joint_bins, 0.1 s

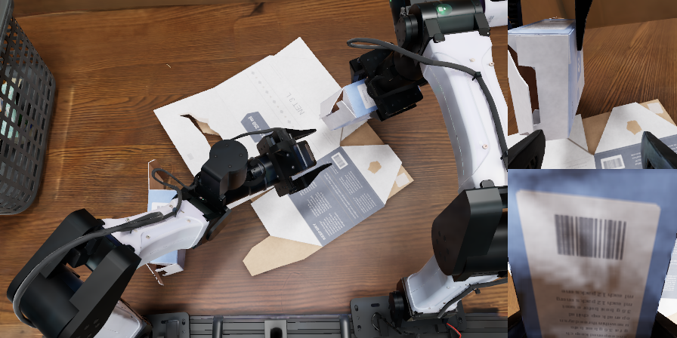R joints 0 101 96 -77 -15 69, 360 -205 198, 16 25 -96, -91 -33 -24, 61. L joints -43 98 38 47 24 20, 284 -110 166, 37 -91 -20, -91 -32 -25, 60. Camera 9 -30 870, 33 4 -94, -7 -99 -7

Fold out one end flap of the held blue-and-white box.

128 128 128 128 128 128 50 127 129 130 129 127 128 150
